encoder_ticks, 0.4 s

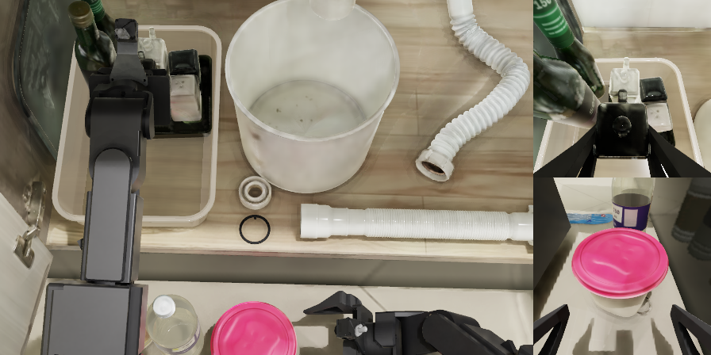R joints -32 24 75 -54 -10 39 -29, 339 -40 113, 1 92 -40, 100 -1 0, 99. L joints 37 -3 -2 72 0 2 -60, 647 216 371, 76 5 -65, 3 -100 -4, 42. Camera 107 22 1234, 42 1 -91, 3 -100 0
1689,2326,2897,1435,1939,2491,1714,99,2468,2020,2020,2867,2052,2076,1369,42

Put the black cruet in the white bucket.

1689,2326,2897,1435,1939,2491,1714,99,2414,1965,1992,3104,2112,1959,1269,0
